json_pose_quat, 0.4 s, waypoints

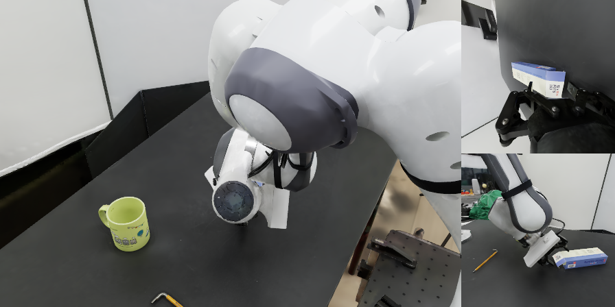R 500 -254 37, 30 -68 -67, -27 61 -74, 88. Camera 147 381 751, 42 -66 -63, -85 -53 0
{"arm": {"position": [0.500, -0.254, 0.037], "rotation": [0.083, -0.186, 0.895, -0.397], "gripper": 0.088}}

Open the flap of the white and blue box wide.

{"arm": {"position": [0.506, -0.271, 0.034], "rotation": [0.079, -0.189, 0.898, -0.388]}}
